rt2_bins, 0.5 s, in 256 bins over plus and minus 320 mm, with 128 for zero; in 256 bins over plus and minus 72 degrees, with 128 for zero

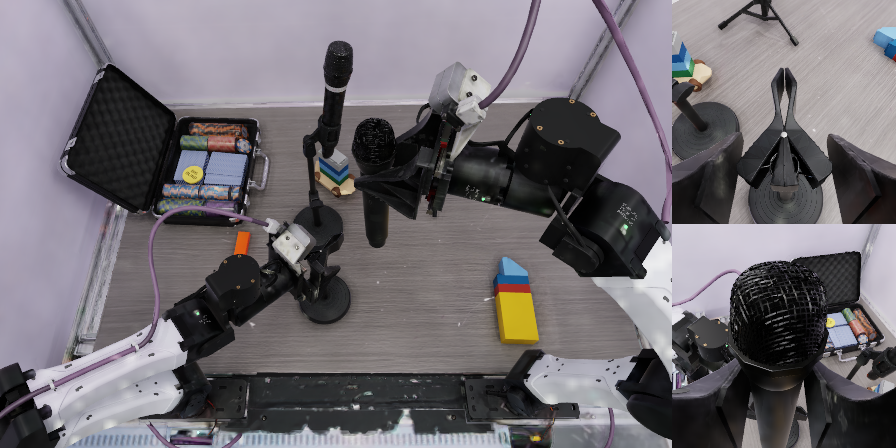R 169 -16 514, 32 95 -2, 95 -32 0, 37. L 210 58 201, 67 -72 -19, -73 -68 0, 64. Camera -159 12 964, 49 2 -87, 0 -100 -3

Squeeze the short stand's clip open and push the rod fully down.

0 128 128 128 128 128 128 255 127 130 127 129 128 129 49
